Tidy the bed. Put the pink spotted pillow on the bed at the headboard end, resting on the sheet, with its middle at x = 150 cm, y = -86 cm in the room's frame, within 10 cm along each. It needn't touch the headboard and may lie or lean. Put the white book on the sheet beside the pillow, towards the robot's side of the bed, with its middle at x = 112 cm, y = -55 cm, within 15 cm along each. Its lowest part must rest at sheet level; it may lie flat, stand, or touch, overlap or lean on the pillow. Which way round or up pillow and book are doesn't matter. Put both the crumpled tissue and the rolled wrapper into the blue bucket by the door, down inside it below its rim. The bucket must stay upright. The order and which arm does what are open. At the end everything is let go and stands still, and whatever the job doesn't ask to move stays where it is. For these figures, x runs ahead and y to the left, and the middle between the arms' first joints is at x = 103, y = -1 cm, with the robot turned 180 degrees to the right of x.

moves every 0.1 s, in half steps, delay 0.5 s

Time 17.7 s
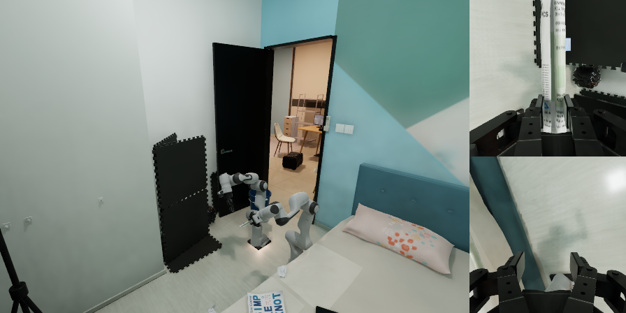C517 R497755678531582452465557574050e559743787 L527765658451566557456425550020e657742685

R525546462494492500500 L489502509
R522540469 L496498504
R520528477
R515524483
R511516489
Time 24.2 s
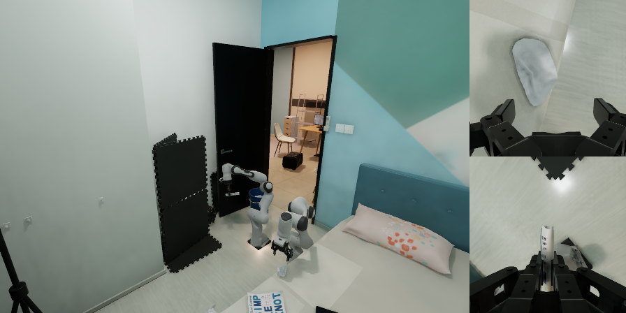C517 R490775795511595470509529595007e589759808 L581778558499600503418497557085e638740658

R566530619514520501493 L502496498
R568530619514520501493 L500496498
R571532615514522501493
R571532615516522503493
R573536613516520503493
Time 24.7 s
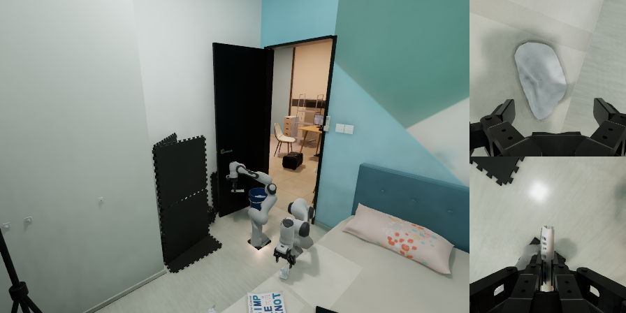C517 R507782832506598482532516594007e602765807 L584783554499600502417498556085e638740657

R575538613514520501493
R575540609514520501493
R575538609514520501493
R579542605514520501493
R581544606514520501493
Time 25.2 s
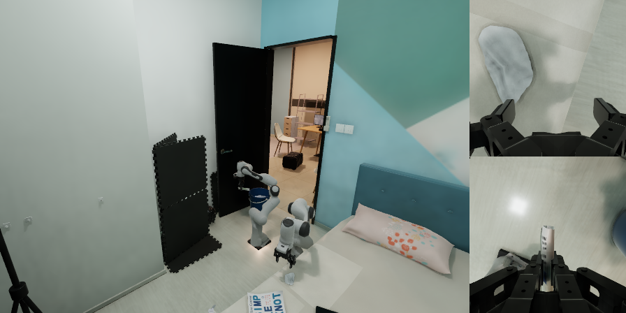C517 R525789860502600493550505587007e610771805 L584783553499600501417499556085e638740657

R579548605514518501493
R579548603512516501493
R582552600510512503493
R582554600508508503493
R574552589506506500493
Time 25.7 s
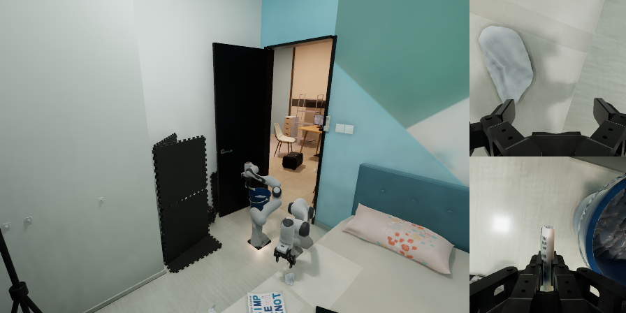C517 R547800889503600505567495574007e617777803 L584783553499600501417499556085e638740657

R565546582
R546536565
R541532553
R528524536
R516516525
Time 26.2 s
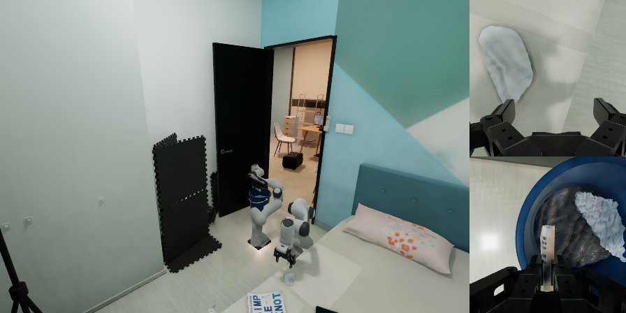C517 R570814914504599512576489564007e620783805 L584783553499600501417499556085e638740657

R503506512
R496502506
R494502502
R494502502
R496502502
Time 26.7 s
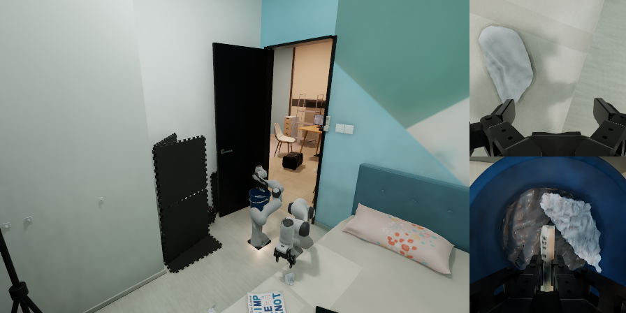C517 R581821926504599513576489564007e619786809 L584783553499600501417499556085e638740657

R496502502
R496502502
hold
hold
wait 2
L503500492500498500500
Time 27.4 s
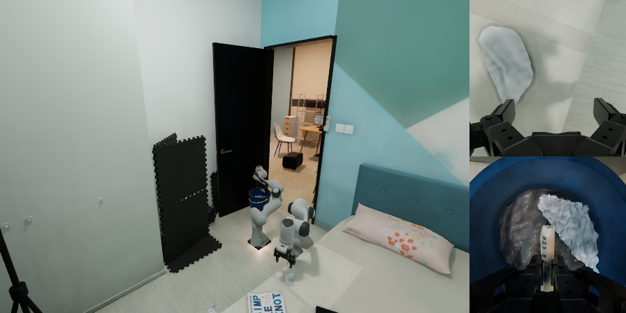C517 R581821926504599513575489565007e618787810 L584783553499600501417499556085e638740657

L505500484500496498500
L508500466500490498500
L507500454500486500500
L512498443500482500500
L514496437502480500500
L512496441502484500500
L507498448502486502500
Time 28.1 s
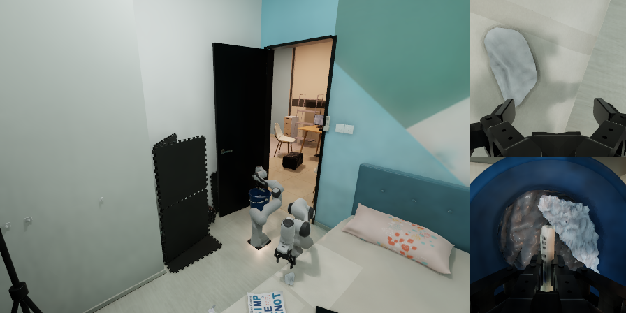C517 R580821927504599513575489565007e618787810 L585783550500600501415500553085e637741654

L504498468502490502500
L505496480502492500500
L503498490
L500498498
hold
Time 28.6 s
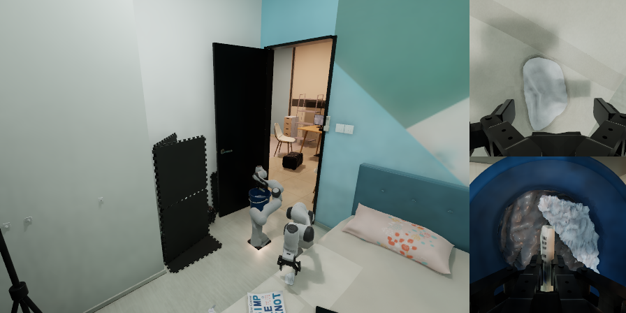C517 R580821927504599513575489565007e618787810 L588783535500600500408500539085e632743644

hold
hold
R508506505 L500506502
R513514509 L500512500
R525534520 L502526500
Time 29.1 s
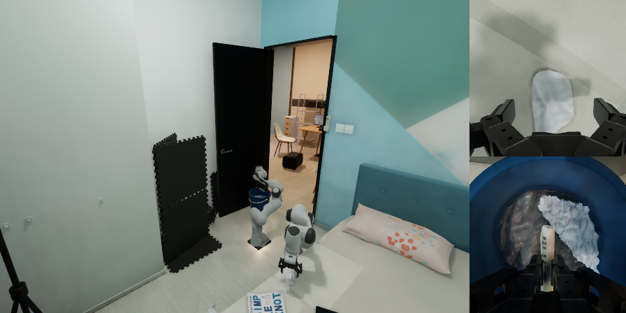C517 R580821927504599513575489565007e619787810 L589783532500600501407500536085e630745640

R530546526 L502534498
R528568526 L502536500
R522580524 L502534498
R511588513 L502528500
R506586506 L502524500
R502566500 L500520500
R502552500 L500520500
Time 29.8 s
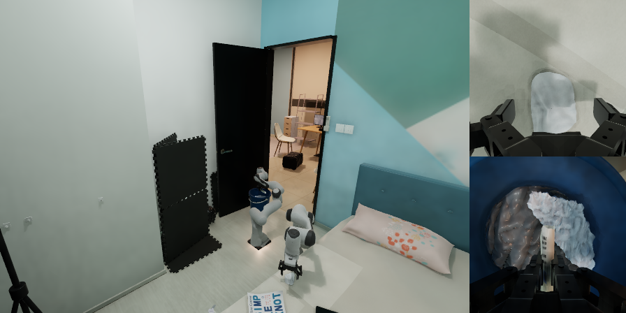C517 R587831931503599513575489565007e620791811 L589789532500600501406500535085e631744641

R500528500 L500516500
R500518500 L502510500
R500504500500502500530 L502496500498502500460
R502502500500502500530 L502490500500502500460
R500500500500502500528 L500492500500500500460
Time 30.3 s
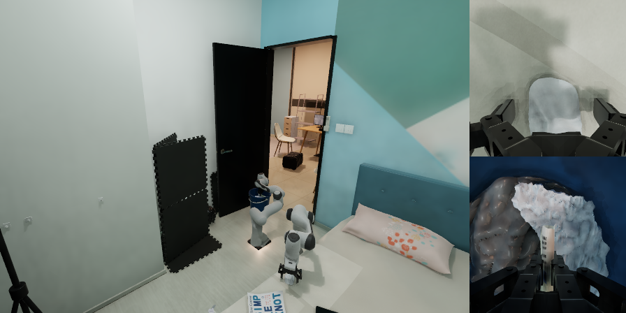C517 R588851932503599513575489565007e623799811 L589795532500600501407500535085e632744642

R500500500500502500519 L500498500500500500460
R500500500500500500511 L498502498500500500460
L496506502502500500460
L498506502502500500460
L498506502502500500460
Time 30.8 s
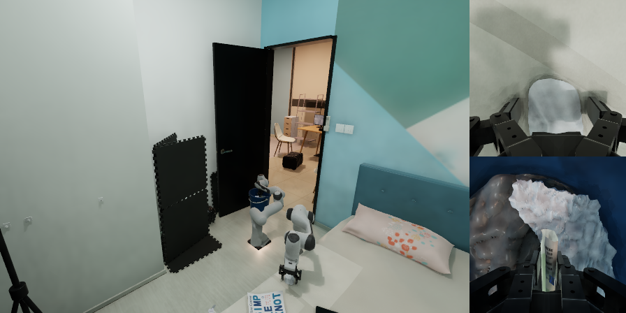C517 R588853932503599513576489565031e624800811 L589794532500600501407500536058e632744643

L498506502
L498506502
L498506502
L498506502
R500488500 L496494504
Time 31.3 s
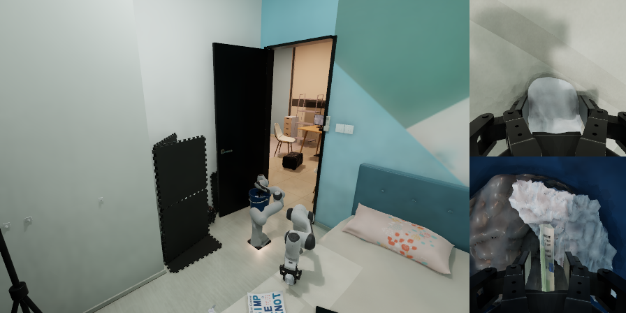C517 R588853932503599513576489565037e623799811 L589794532500600500407500536054e632744643

R498476498 L496484506
R496452496 L489460513502502502490
R495438492 L489442519502502504490
R489416487 L480428537505504508490
R483404485 L473422548507506511490
R474388476 L461420568509508513490
R468382470496496500500 L455420579509510515490
R457384457494492502500 L446434595513510517490
R451390453492490501500 L443446600513512519490
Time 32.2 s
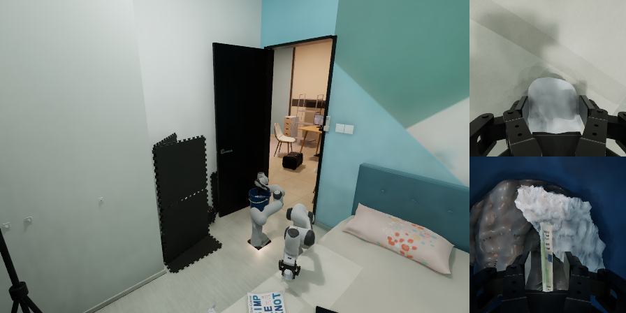C517 R587841931503599514576488564037e622794810 L586784537497600503407496537054e632743644

R444402442490488501500 L439464606515512519490
R438408436488486499500 L437472608513510519490
R431418427488482499500 L434482612515512519490
R427424423488482499500 L432486612513512521490
R425436415486482501513 L430494612513510521490
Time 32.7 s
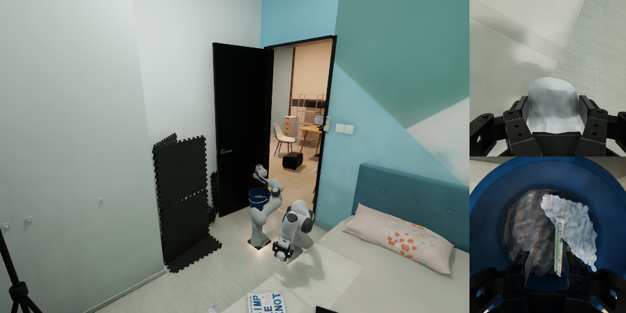C517 R578811923503599511572490568037e616782809 L573765559484598514413479545054e634742649

R424442413486480501513 L432498612513510521490
R422448409486480501510 L430502614515512519490
R422452405488482499500 L431504610513510519490
R423458399488482499500 L429508610513510521490
R423464399488480499500 L430510612513510521490
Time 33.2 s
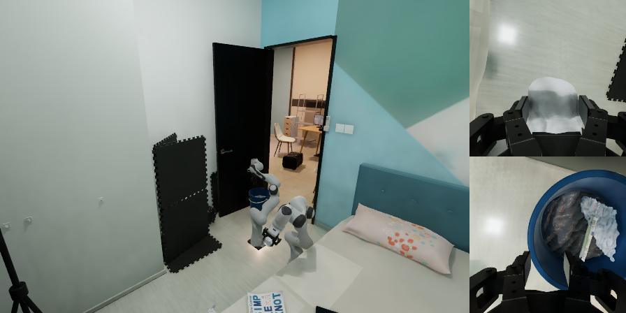C517 R559790904502600502561497580041e608772807 L556760588469591528424459550054e638740660

R425468397486482499500 L431514610515510521490
R425470395486482499500 L427514607513512521490
R427472391488482501500 L427516607511510519490
R429474391488482501500 L427516605511508517490
R433478389488480499500 L432516594509506515490
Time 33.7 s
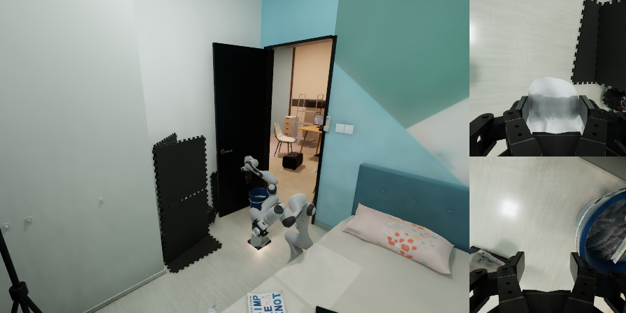C517 R539778879503600491544507589050e603765806 L537761618458580543439440552054e644739671

R433476389486480499500 L438516584507506513490
R433478385488482499500 L449512567505504508490
R440478384486482499500 L456510555504502506490
R444480382488480499500 L470506534
R444480382488482499500 L478504523
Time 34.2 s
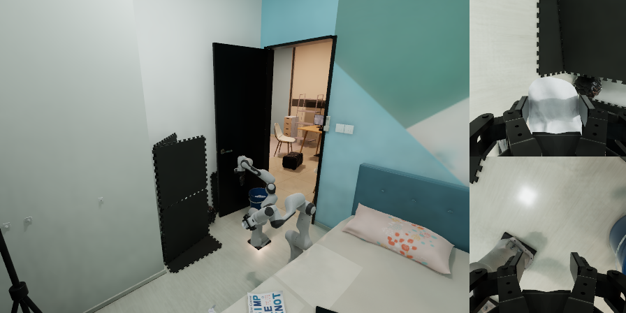C517 R520771851505598481528517595050e598762805 L518765646452567556454426549054e647740676

R448480380488482499500 L491500507
R450480376486482499500 L496500502
R454480377488482499500
R456480375488480499500
R464480373486480499500
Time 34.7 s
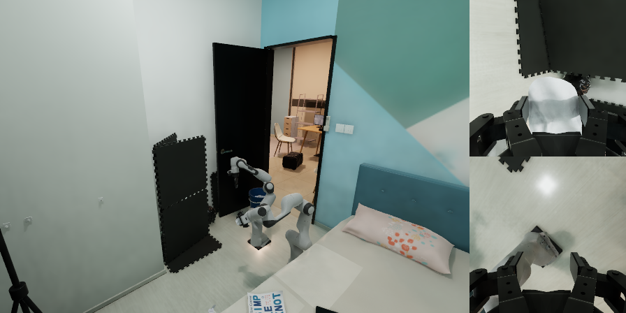C517 R502766818511595471509528596050e590757805 L508768659450564559458423549054e646740677

R468480374486482499500
R474480374488482501500
R478480372488482501500
R483480369488480499500
R487482369488480497500
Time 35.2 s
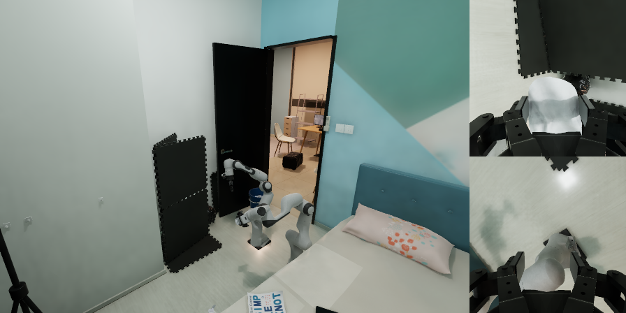C517 R492761788517592464493538592050e582754804 L508768659450564559458423548054e646740677

R495480369488482499500
R501478370486482499500
R512480373486480499500
R515482371488480499500
R523484369488482499500
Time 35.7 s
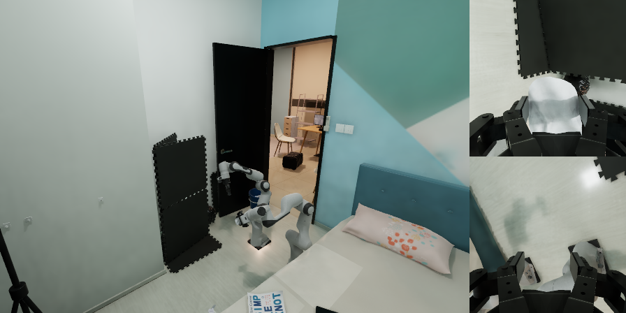C517 R486757755524587458477547585050e574750801 L508768659450564559458423548054e646740677

R529484372488482499500
R538490376488482499500
R542494377490482499500
R550504381490484499500
R554510387490486499500
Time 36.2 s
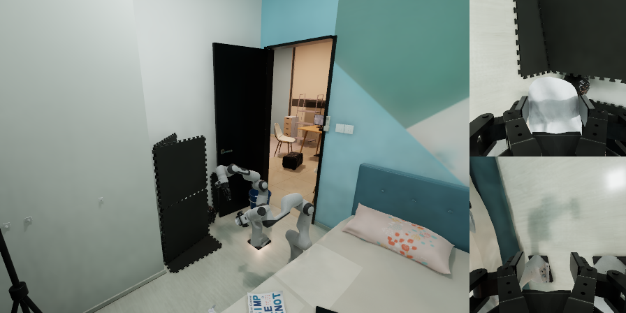C517 R489752721532582453463556574050e566746796 L508768659450564559458423548054e646740677

R557520402492490499500
R554526411496494500500
R549534425
R546540435498498500500
R537540452
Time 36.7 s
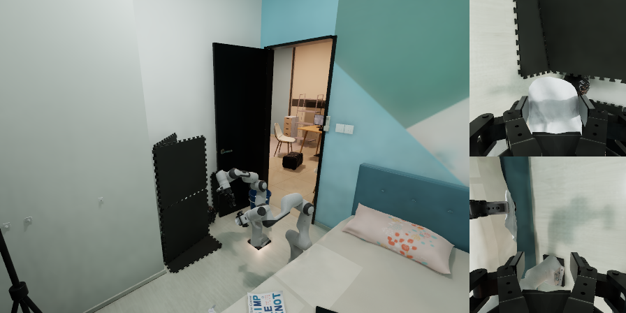C517 R501752689540578451452563561050e562744790 L508768659450564559458423548054e646740677

R530536466
R524526478
R519522483
R515514489
R511510491
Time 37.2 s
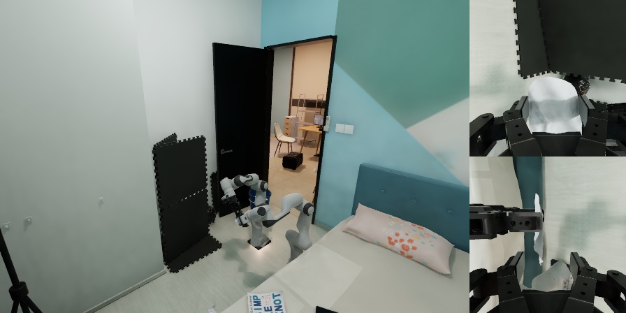C517 R512762671542577452450564559050e562743788 L508768659450564559458423548054e646740677

R508502495498500500460
R506500498498500498460
R504498500498498498460
R504498500500498500463
R504498498500498500472
